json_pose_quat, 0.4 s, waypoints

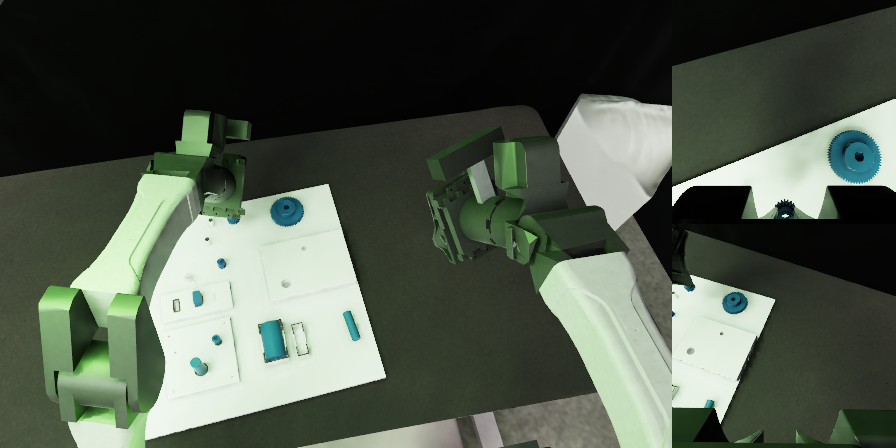R 327 -223 199, 64 27 -72, 37 -93 -2, 28. L 510 87 71, 50 -16 -85, -31 -95 0, 12. Camera 14 -4 827, 50 -9 -86, -19 -98 0
{"right": {"position": [0.327, -0.223, 0.199], "rotation": [0.077, -0.912, -0.172, -0.365], "gripper": 0.028}, "left": {"position": [0.510, 0.087, 0.071], "rotation": [0.044, 0.950, -0.151, 0.270], "gripper": 0.012}}

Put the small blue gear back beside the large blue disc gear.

{"left": {"position": [0.492, 0.038, 0.071], "rotation": [0.060, 0.936, -0.193, 0.287], "gripper": 0.000}}
